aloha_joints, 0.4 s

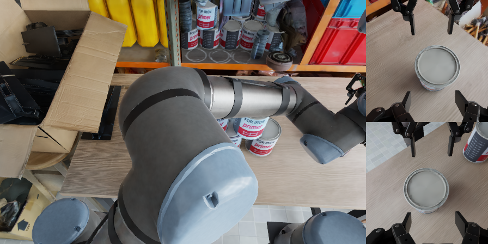R joints -109 -111 -91 -96 100 -162, 424 -540 141, -38 32 -87, 65 76 0, 76. L joints -151 -127 -81 -34 100 -18, 324 -454 140, 38 -32 -87, -65 -76 0, 76. Camera -109 4 754, 60 6 -80, 6 -100 -3
[-2.629, -2.221, -1.407, -0.593, 1.748, -0.316, 0.87, -1.906, -1.933, -1.589, -1.677, 1.750, -2.825, 0.86]

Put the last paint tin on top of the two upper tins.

[-2.634, -2.234, -1.391, -0.595, 1.749, -0.321, 0.87, -1.914, -1.944, -1.586, -1.674, 1.746, -2.832, 0.87]
